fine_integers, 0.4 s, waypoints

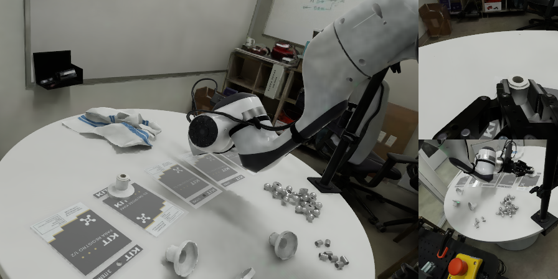R 715 -330 42, 17 -91 -37, -98 -15 -10, 26. Camera 380 460 403, 43 -81 -41, -80 -55 25
71537,-32975,4214,15904,-14602,11742,2590

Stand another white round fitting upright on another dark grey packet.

71519,-32920,4352,15991,-14600,11676,3905
